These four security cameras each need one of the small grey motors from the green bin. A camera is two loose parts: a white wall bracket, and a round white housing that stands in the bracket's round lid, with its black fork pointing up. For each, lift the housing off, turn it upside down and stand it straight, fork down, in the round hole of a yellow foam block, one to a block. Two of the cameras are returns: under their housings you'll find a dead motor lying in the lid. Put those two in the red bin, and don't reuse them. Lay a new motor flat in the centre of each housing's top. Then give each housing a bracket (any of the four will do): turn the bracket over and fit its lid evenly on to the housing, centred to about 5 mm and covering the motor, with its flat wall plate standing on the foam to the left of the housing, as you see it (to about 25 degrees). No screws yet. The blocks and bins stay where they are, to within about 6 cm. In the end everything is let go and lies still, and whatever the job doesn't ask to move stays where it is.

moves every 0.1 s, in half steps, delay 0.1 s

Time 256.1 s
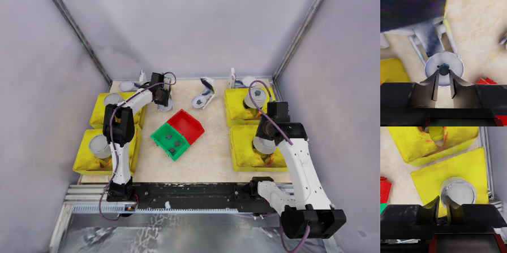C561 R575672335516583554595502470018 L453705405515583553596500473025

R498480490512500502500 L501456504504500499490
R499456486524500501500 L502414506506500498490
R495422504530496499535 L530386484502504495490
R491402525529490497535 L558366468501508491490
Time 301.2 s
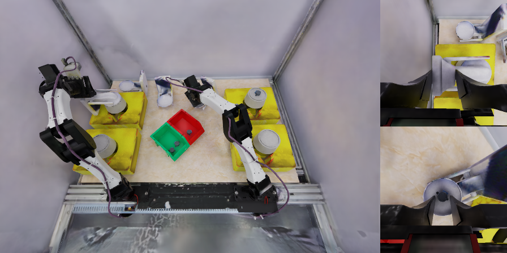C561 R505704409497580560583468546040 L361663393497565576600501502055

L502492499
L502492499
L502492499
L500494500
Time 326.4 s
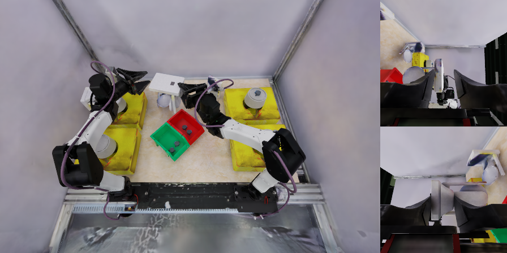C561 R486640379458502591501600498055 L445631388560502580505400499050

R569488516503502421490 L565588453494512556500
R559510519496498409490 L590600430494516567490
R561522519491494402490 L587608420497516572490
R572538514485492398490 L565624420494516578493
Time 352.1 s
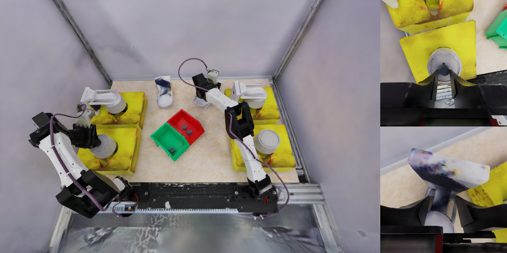C561 R526702424539556573589498454064 L386670326512584554598498481029

R500496500500500500460 L500500500500500500515
R500496500500500500460
R500496500500500500460
R502496499500500500460
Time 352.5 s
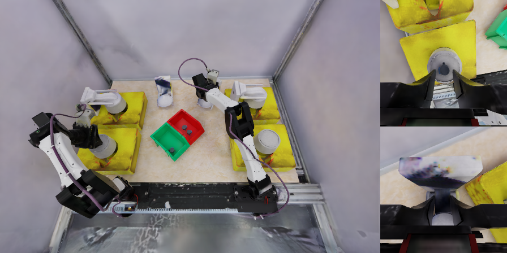C561 R526702424539556573589498454041 L386670326512584554598498481044

R500496500
R500496500
R500496500
R500496500
R500496500
R500496500
R500496500
R502496499
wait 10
R500460500503500501490 L505478496510500509500
R498422501 L511456489517500517500
R500394500 L525416497529498523539
R500370504507500501490 L533388506537496522539
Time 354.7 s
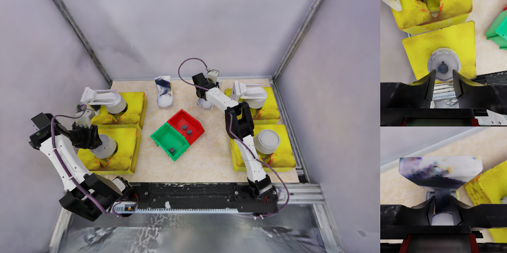C561 R526700423539558572589496455041 L387667326508581557598504481050

R477344490511494517490 L551404536540490503527
R452328467510488530490 L564424563542486487500
R427326445508484548490 L579446574543484468500
R402320433512480562490 L581456578545480456500
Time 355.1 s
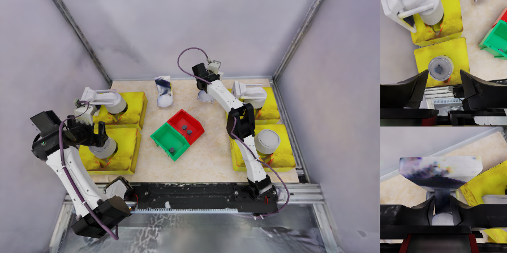C561 R524684422534560572590500457041 L396654329504569572598513482082

R389340422507480572490 L578458570544478448500
R389362415501480577490 L579454570547478445500
R392398414490482582490 L582448564547480440500
R396424412479484582490 L582446560548482436500
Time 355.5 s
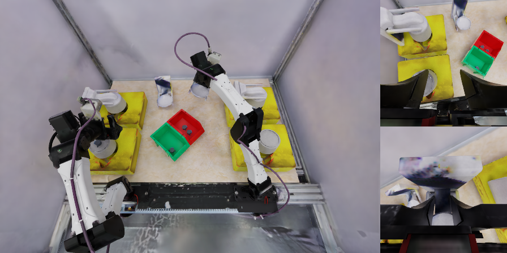C561 R510663410508567574590527466041 L411652337515553584599493487082

R400434411471486585490 L578442555545484430500
R398436407466488587490 L576438549544486427500
R397434410462490588490 L573434542544488422500
R397432414458492590490 L574430535545490419500
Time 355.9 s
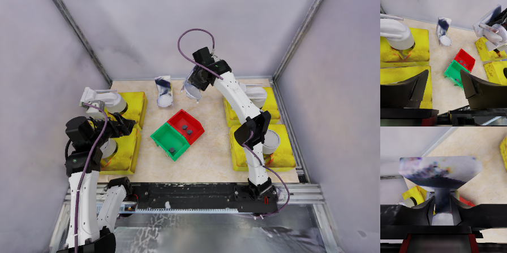C561 R499656397479575563578552464041 L426650341525531592593466486082

R398440418451494588490 L569428526544490416500
R402448423443494585490 L563420518544492411500
R405462424433494581490 L550412512542492412500
R408470425427492576490 L539408506542492412500
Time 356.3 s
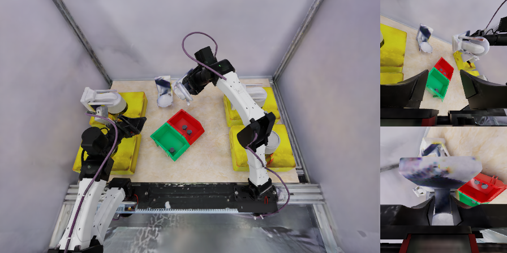C561 R487651386451575545556566450041 L439648343534508594574437478082

R409474424424490569490 L530418516534490428500
R413478423422488563490 L523432525528490441500
R420470429433486553490 L509448538519486460500
R424472429439482546490 L496468545509484475500
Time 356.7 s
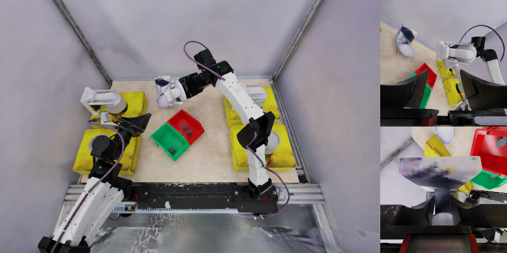C561 R477647375430569520538560429041 L447644344534488593553421470082

R433472441455482537490 L489472532509486484500
R446478451462484530490 L490468517511490489500
R460492471474488521490 L491464506512492491500
R471500486483490516490 L493468503510494492500
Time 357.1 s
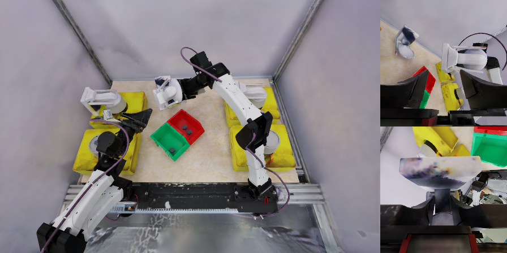C561 R470642367420560504534550420041 L447645349529488595550418474082

R476504494487492512490 L494470502510496492500
R480506497491492510490 L494470502510496492500
R480508499491494510490 L496474501509496494500
R480506499493494509490 L498482501505498496500
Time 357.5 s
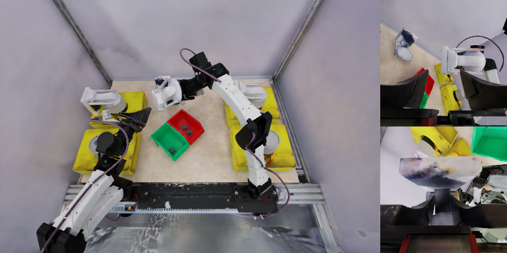C561 R469642365419559501534548419041 L447643350528485595549417473082

R480504499495494509490 L500488500
R485504500497496508490 L500492500
R489500500500496504490 L500494500
R496494500 L500494500
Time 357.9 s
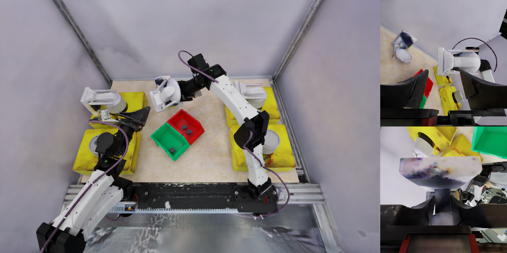C561 R467643365418556497534546418041 L447641350527483595548417472082

R500494500 L500494500
R501496502 L500494500
R503494501 L500494500
R503494501
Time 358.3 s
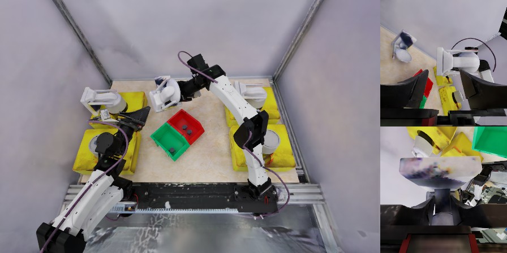C561 R467644365417556496534546418041 L447641350527483595548417471082

R503494501
R503494501
R503494501
R503496501
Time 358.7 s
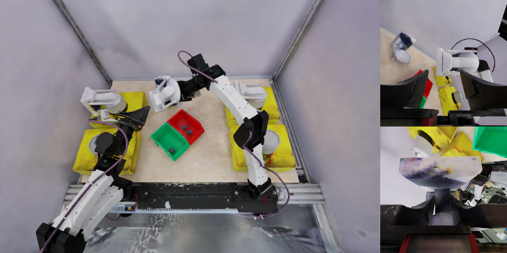C561 R467643365417556497534546418041 L447640350527482595548417471082

hold
hold
hold
hold
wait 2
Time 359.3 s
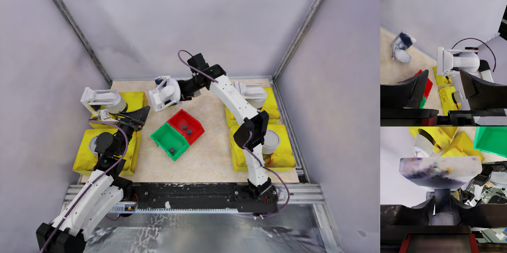C561 R467642365417555497534547418041 L447640350527482595548417471082

hold
hold
hold
L507496506503498507500
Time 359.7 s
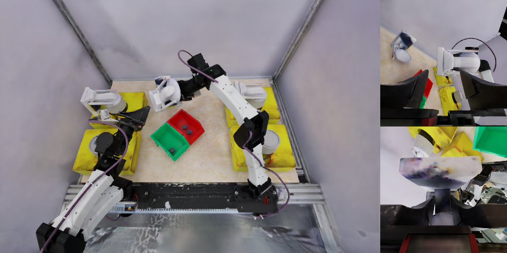C561 R467643365417555497534547418041 L447640350527483595548417471082

L513492512505498513500
L521490526505498513500
L526494539506498510500
L525494546505498507500
L523490542508498503500
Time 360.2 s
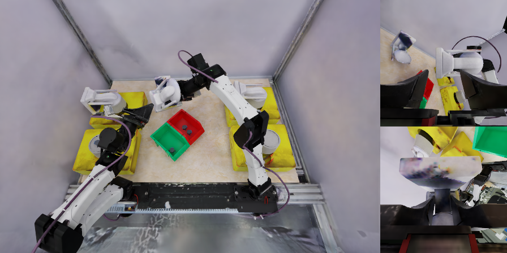C561 R467643365417556497534547418041 L450641354528485595552419472082

L516478530511498500500
L515468522514498499500
L512470519513498499500
L512476519511498500500
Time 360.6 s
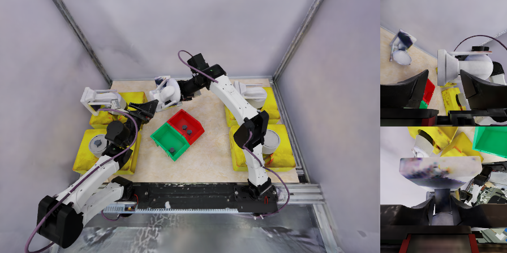C561 R467643365417556497534547418041 L453642360528487595553419473082

L510482515509498501500
L509484512509498501500
L509486512509500501500
L509484512508500499500
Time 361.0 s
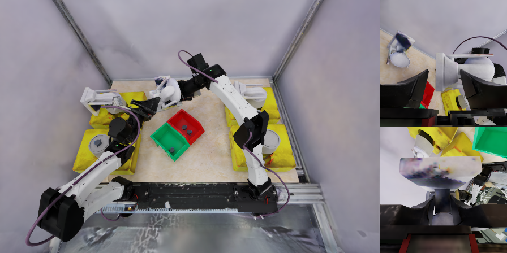C561 R467643365417556497534547418041 L455642362527486595553420473082

L508486510508500499500
L507488506506500498500
L505490502505502496500
L506490500
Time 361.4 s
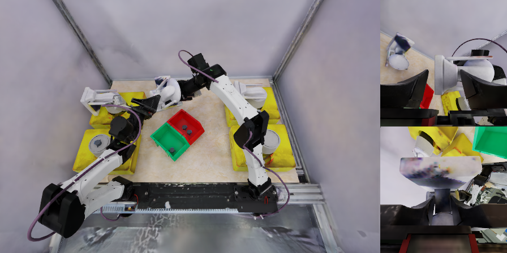C561 R467643366417556498534547418041 L455641364526484595553420472082

L506492500
L506492498
L506494498
L504494499
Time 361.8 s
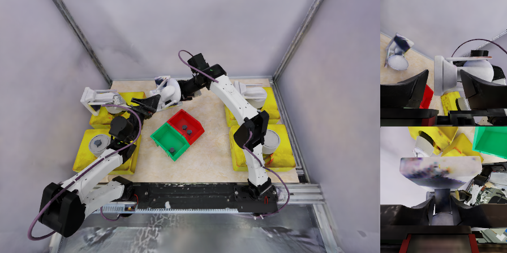C561 R467643366417556498534547418041 L455640364526483595552420471082

L504496499
hold
hold
hold
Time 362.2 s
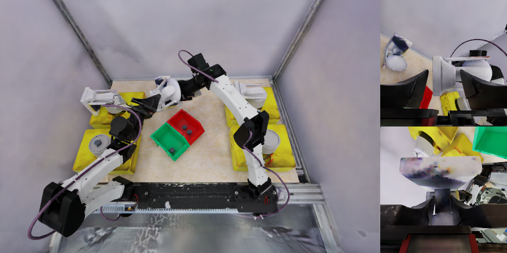C561 R467643366417556498534547418041 L456640364527482595551420470082

hold
L500500500500500500460
L500500500500500500460
L500500500500500500460
L500500500500500500460
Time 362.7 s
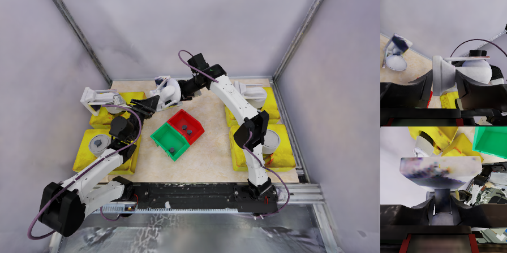C561 R467643366417556498534547418041 L456640364527482595551419470055

L500500500500500500460
L500500500500500500460
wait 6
R499500498498500501525
R499500498500500500525
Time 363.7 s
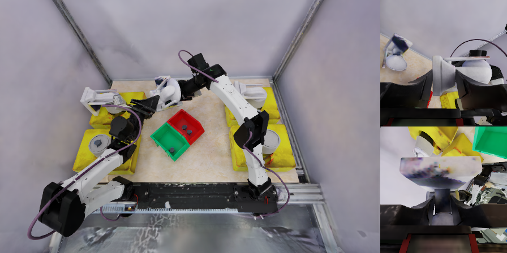C561 R467643366417556498534547418041 L456640364527482595551419470055

R499500498500500500524
R501504502
R502504506
R502506506
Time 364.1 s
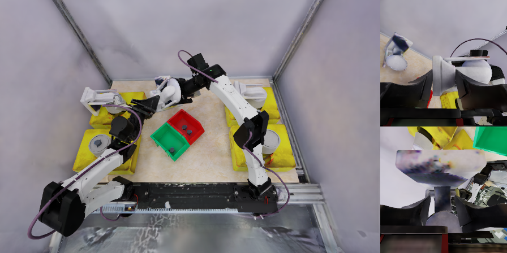C561 R467642365416555496534547419065 L456640364527483595552419471055

R502506506
R502506506
R502506506
R526512522 L481490484
R549518536504504499500 L460482471501502502490
R557532525511492496500 L436464459503500514490
R561548508517480493500 L422454456504500526490
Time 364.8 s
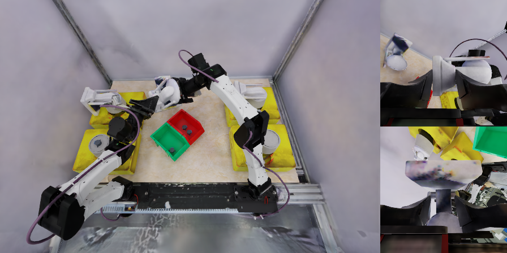C561 R468643366417555498534548419065 L453637362527482594552420470055

R538562465528460489475 L422448462505496550490
R512574428536444483475 L430442470505496567490
R503572415545434482482 L431446472501492579490
R499570412550430484500 L427458469497490585490
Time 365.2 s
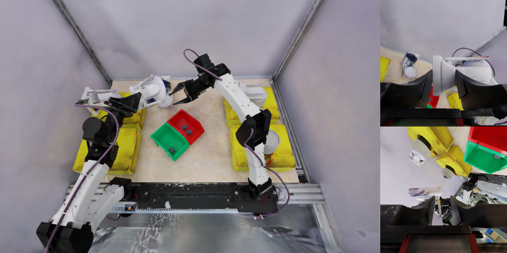C561 R474649365420560495547557433040 L439623356525478594567434467055

R506570422552428486500 L421476465489484586490
R515572434555428487500 L415486461485482586490
R521572444556428489500 L406506460474480581490
R521572451558428490500 L399524463467478578490
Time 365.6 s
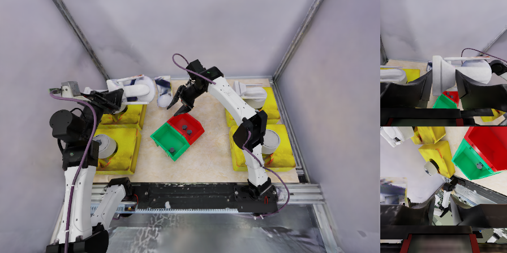C561 R473655354426566487566568469040 L424611351521486597591466476055

R520572458557426492500 L397538457459476570490
R519572462557424492500 L398548450454476563490
R519570467557424492500 L397564442446476554490
R519570471555422493500 L396572434443476546490
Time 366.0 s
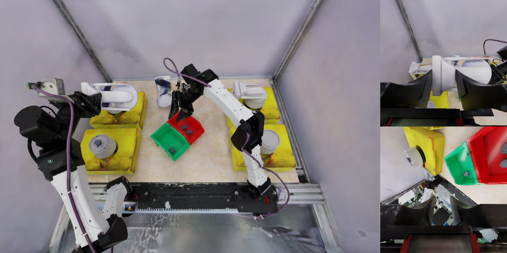C561 R474660348432571483570570513040 L407608343504502600600498496055

R516572476555422493500 L399582424440480533490
R515574479553420494500 L404590420438482523490
R513572484552420496500 L410602415438486507490
R512570487552418496500 L420608413440488496490
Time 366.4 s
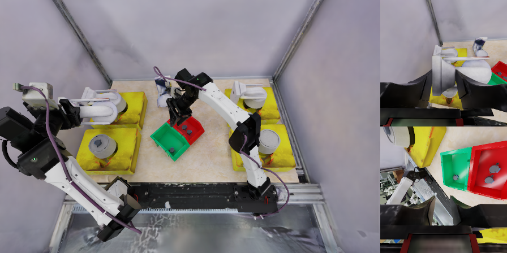C561 R474666344438576482557560556040 L387615331481526595597518514055

R510574487548416496500 L429616408447492480490
R509578486547416494500 L438616404454492471490
R504582483543414496500 L458628405462496459490
R502580482543412496500 L474636407470498452490
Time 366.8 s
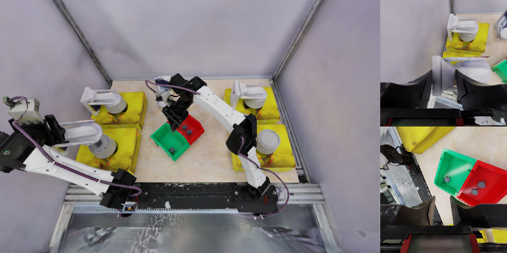C561 R473672343444580480529542586040 L369630317471552580596516524055

R494580481542410498500 L499628432482504455490
R489586478540410497500 L515618455493506462490
R481590475535412501500 L522584485501510476490
R473592474531414503500 L518550502504510490490
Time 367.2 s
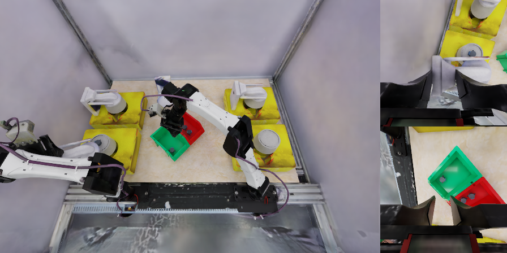C561 R471679339451584477490521597040 L363648304477567571596503528055

R476592473523424504500 L516522509507508495490
R482590471518434502500 L514514509509506494490
R499584470507454495500 L520510507508504493490
R511578474498470490500 L523510508509504490490
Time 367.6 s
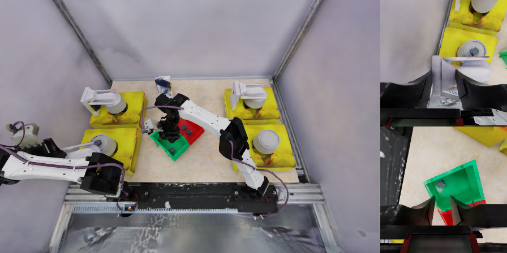C561 R466688334458586472457509590040 L362651304478567571597505526055

R515560483496482491500 L525512507508504488490
R515548490494490491500 L525512507508504488490
R513536490494492491500 L525510507508504488490
R512530491494494491500 L521506504507502491490
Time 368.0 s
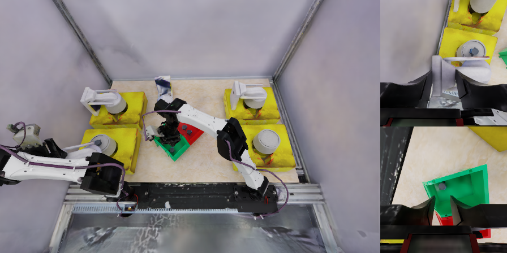C561 R466693333461587469450508586040 L363652304480566572597503524055

R513530490494496491500 L516502502504500494490
R513530490494496491500 L510500503
R513528490494496491500 L504500500
R512522491495498493500
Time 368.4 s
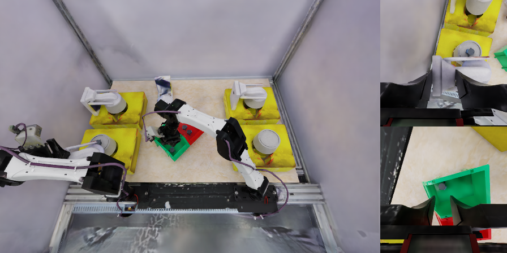C561 R466695332462587468449508585040 L365652305482565574597500524055

R510512494496498495500
R507502495
R502496499
R502496499
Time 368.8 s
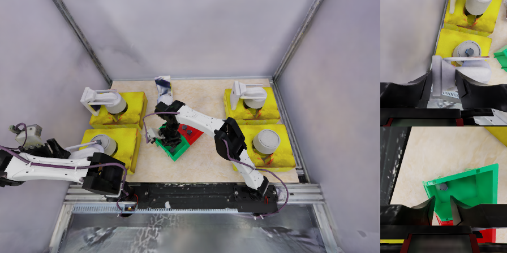C561 R467697332464587467448511585040 L365652305482565574597500524055

hold
R498496501
R498496501
R498496501
R496496501
R496496501
R496496501
R496496501
R496496501
R496496501
R496496501
hold
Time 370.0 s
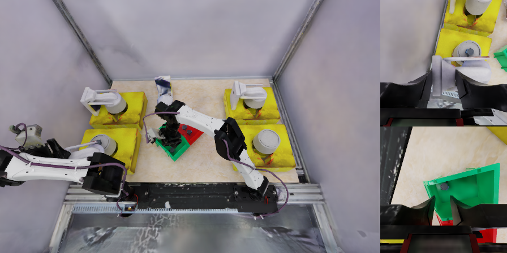C561 R468697332465587467448511585040 L365652305482565574597500524055

hold
hold
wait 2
R493506494 L501498513
R487512488500496500500 L503496525497502503490
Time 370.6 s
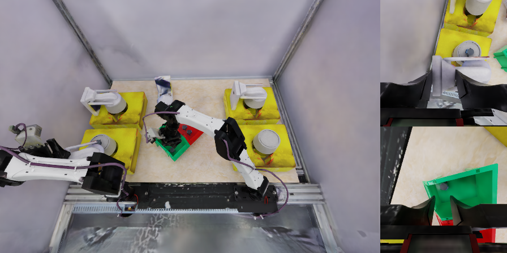C561 R467697332464587467448511585040 L365652305482565574597500524055

R483524485 L500496548499504507490
R483534483 L496494566500506511490
R485540489 L487496574503504512490
R493546492 L476496570503502514490
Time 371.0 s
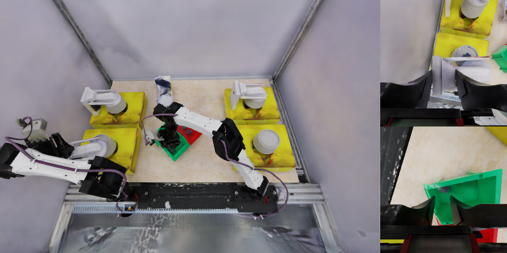C561 R466699330465587466446511584040 L367653313486565575598499519055

R498546494 L471496552503498512490
R500550496 L470498542503496512490
R499550496 L469500536502496510490
R500542496 L474502527501496508490
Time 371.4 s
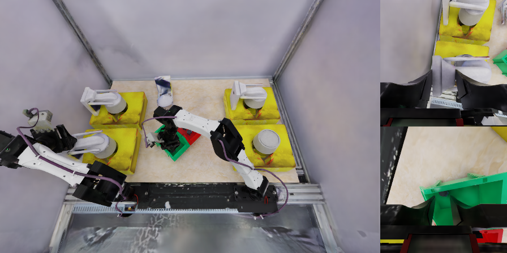C561 R465704330465587466446511583040 L365654322487563576599502516055

R502540495 L479502517500496506490
R500536496 L483500507499496509490
R502528495 L488500503500496511490
R502522495 L492500501500498511490
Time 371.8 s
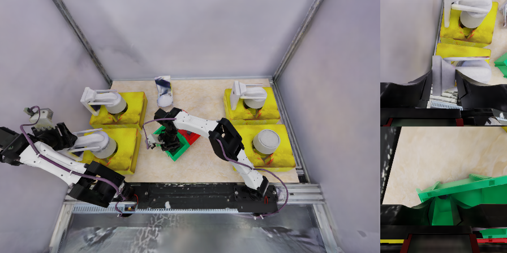C561 R465708330465587466446510583040 L364656324486563576599501517055

R504518494 L494498500501498513490
R506518493 L496496500501498514490
R506518493 L494494500501498514490
R506514493 L494496500501498514490
